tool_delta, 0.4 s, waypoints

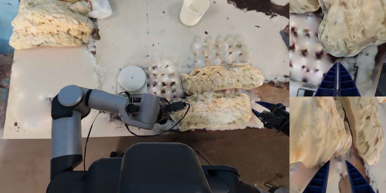R 567 854 145, -32 74 60, 30 -52 80, 35. L 106 862 126, 34 93 15, 28 5 -96, 3. Camera 906, 1 97 22, 100 -1 0

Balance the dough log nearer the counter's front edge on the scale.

R504481524500500501499 L501502525501501501499
